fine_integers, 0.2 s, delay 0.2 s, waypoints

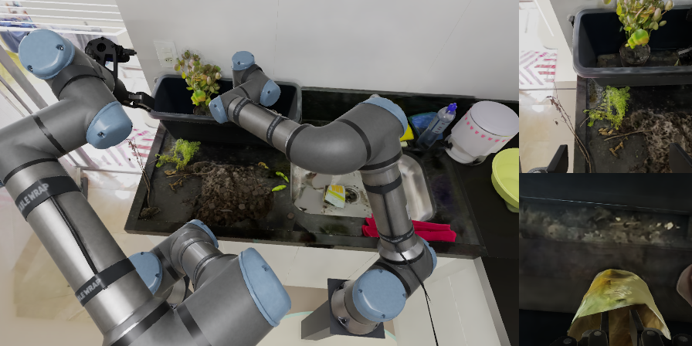R 642 99 100, 2 0 -100, 9 -100 0, 22. L 372 359 443, 50 2 -86, -2 -100 -3, 88. Camera -159 -3 993, 54 3 -84, 7 -100 1
64214,9910,9953,-31360,-1434,-261,2218,37195,35857,44276,-30085,378,-8117,8755

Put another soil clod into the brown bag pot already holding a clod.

64214,9910,12253,-31339,-1418,-284,2259,37196,35857,44276,-30085,378,-8117,8760
